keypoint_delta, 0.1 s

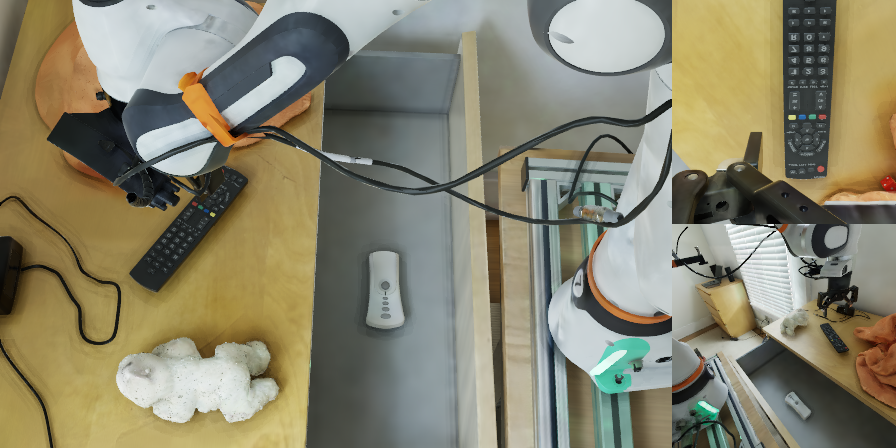R -200 895 550, 0 100 -1, -82 0 57, 86. Camera 1033, 0 88 48, 100 0 0

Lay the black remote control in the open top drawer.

R501519496502501498495500503
